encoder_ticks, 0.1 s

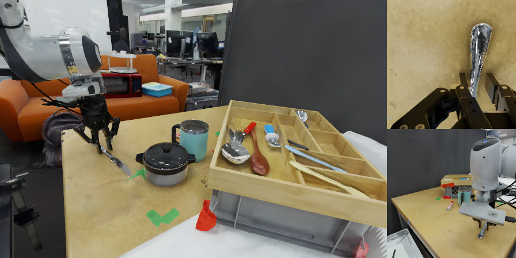R joints 16 33 13 -131 -46 149 151, 414 221 14, 3 -25 -97, 99 12 0, 30. Camera 273 -358 354, 61 67 -43, 76 -64 7
2231,2423,2198,562,1526,3739,3767,30

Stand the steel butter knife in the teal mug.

2234,2430,2194,565,1521,3743,3772,0
